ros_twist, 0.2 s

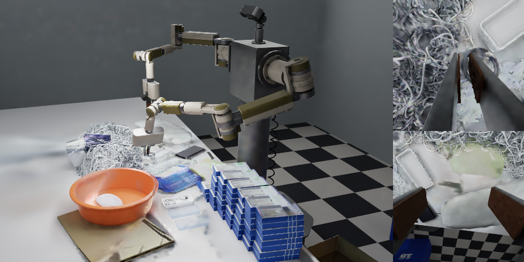R 440 -368 214, 0 1 -100, 14 -99 -1, 78. L 536 -130 75, 0 -50 -87, -100 1 0, 11. Camera 948 1738 883, -32 -88 -34, -94 34 0

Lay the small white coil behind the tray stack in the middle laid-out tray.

right_twist: {linear: {x: 0.000, y: 0.000, z: 0.000}, angular: {x: 0.00, y: 0.00, z: 0.00}}
right_gripper: {position: 0.078}
left_twist: {linear: {x: -0.002, y: -0.002, z: 0.003}, angular: {x: 0.00, y: 0.00, z: 0.00}}
left_gripper: {position: 0.006}
